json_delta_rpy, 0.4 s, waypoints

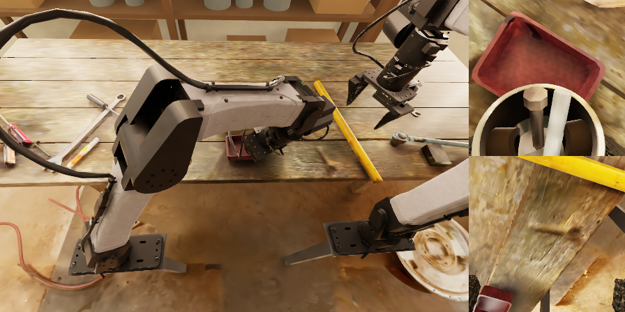R 270 -310 177, -4 7 -100, -92 -40 1, 93. L 249 -39 78, 39 22 -90, 53 -85 1, 54. Camera -70 56 560, 51 -6 -86, -7 -100 3

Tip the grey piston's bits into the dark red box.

{"right": {"position": {"x": 0.1, "y": 0.0, "z": 0.2}, "grip": 1.00}, "left": {"position": {"x": -6.4, "y": 7.7, "z": 5.0}, "rotation": {"roll": 1.7, "pitch": 0.5, "yaw": 0.9}, "grip": 0.14}}
